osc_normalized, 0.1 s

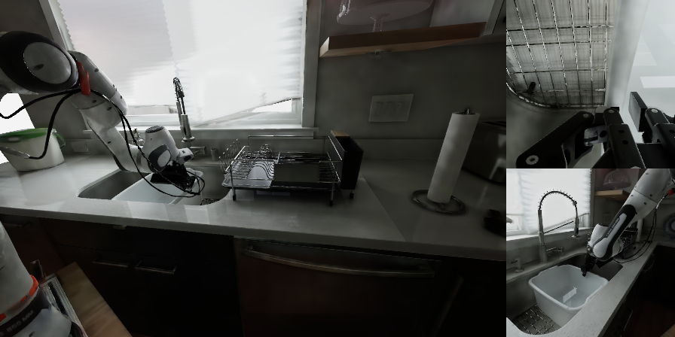R 591 189 -52, 32 12 -94, -39 92 -1, 19. Camera 103 -605 417, 72 57 -40, 60 -80 -5

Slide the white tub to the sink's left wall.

[-0.027, 0.054, -0.006, 0.000, 0.000, 0.000, 1.00]
